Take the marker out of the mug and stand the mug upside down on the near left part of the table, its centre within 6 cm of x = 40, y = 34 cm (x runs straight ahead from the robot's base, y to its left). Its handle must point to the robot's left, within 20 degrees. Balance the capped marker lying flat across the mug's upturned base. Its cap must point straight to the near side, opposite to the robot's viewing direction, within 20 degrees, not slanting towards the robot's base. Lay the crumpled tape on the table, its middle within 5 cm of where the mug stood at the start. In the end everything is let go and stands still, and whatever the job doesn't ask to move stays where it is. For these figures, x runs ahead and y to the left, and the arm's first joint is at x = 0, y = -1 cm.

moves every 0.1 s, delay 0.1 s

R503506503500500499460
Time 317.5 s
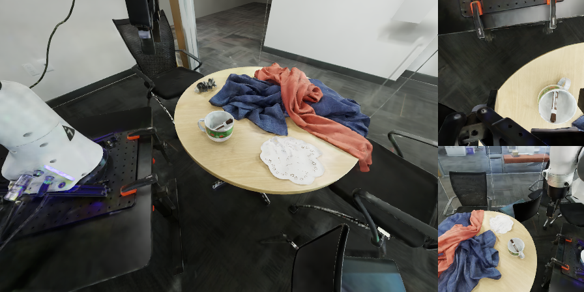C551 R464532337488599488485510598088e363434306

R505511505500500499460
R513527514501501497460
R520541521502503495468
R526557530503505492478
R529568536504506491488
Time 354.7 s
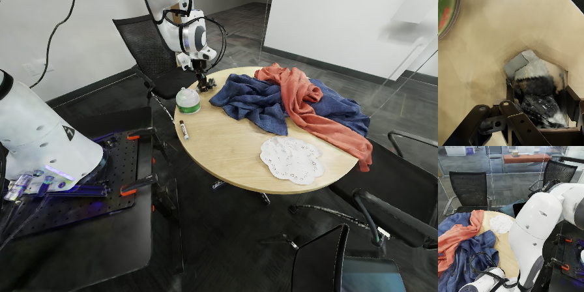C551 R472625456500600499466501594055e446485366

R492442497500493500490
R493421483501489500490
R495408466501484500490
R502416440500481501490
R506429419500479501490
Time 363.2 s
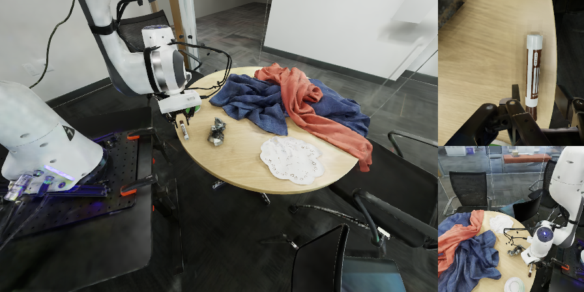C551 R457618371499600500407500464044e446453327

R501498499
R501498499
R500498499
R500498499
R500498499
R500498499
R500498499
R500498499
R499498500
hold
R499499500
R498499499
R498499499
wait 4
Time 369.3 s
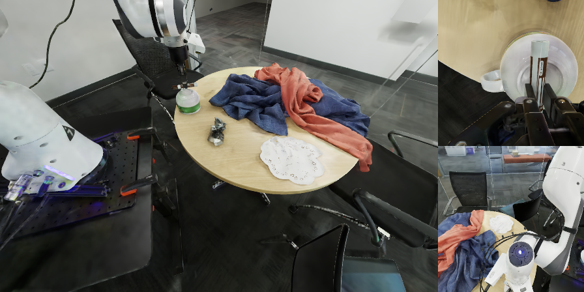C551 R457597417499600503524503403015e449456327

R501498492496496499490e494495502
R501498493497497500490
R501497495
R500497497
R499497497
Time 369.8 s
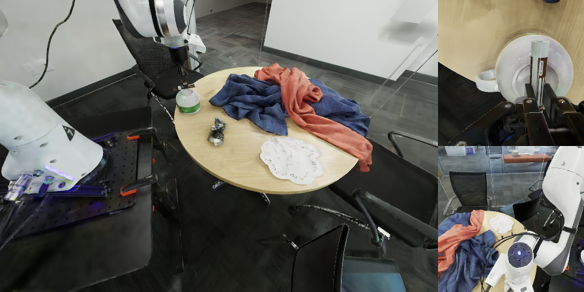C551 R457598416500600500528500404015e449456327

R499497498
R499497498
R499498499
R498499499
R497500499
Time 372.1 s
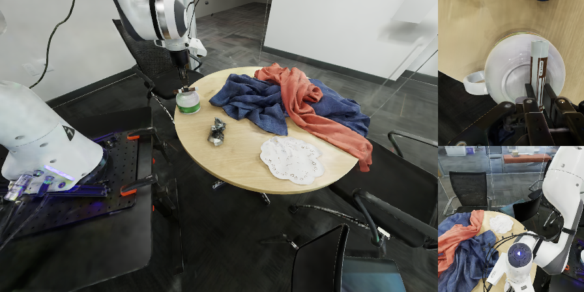C551 R458601413500600499528499404015e449456329

R500505507
R501503505
R501501503
hold
hold
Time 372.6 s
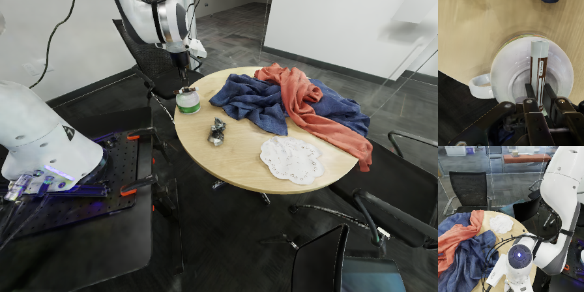C551 R458602415500600500528500404015e450458329

hold
hold
R500500499500500500519
R500500499500500500519
R500500499500500500519
R500499499500500500510
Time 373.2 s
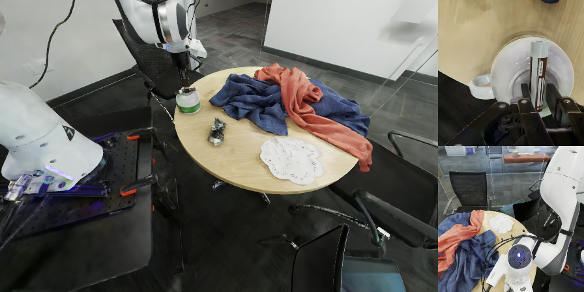C551 R458602415500600500527500404033e450458329

R500491500
R500484500
R500464500
R500445498
R501434493
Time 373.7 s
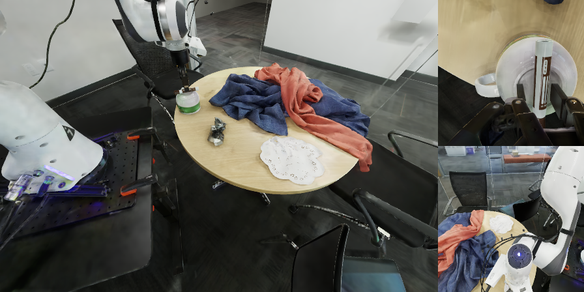C551 R458594419499600503526503403034e447454326

R500431486497498499500
R499444481496498499500
R497457479495498499500
R496473479495498500500
R495482481495498501500
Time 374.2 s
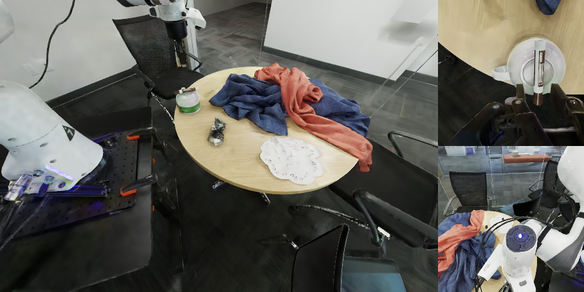C551 R459577419501600504526504403034e440446321

R495490483495498501500
R495493485496498502500
R495495486496498502500
R495496487496498502500
R496496487496498501500
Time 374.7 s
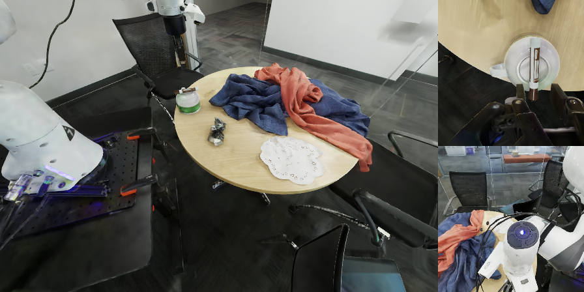C551 R459575417501600503526502403034e437444319

R496496487497498501500
R497496489497498501500
R498497492
R499498496
hold
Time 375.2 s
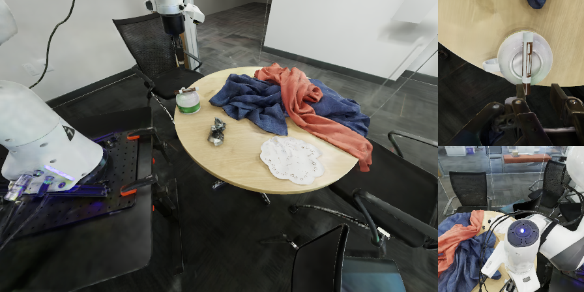C551 R458574414500600500527500404034e435443319

hold
hold
hold
hold
hold
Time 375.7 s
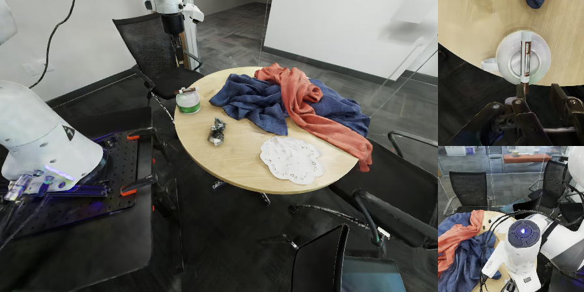C551 R458574414500600499528499404034e434442319

hold
hold
hold
hold
hold
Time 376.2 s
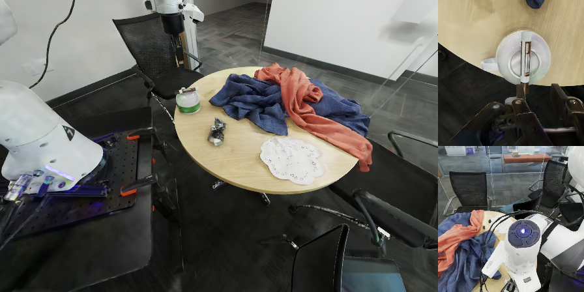C551 R458574414500600499528499404034e434443319

hold
hold
hold
hold
hold
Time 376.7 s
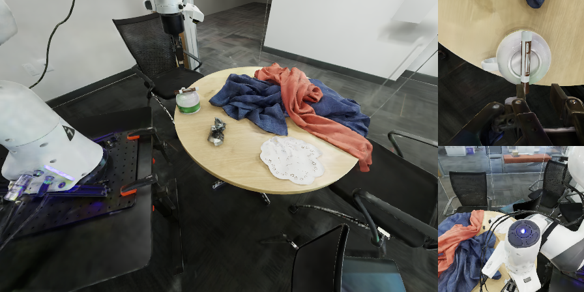C551 R458574414500600499528499404034e435443319

done
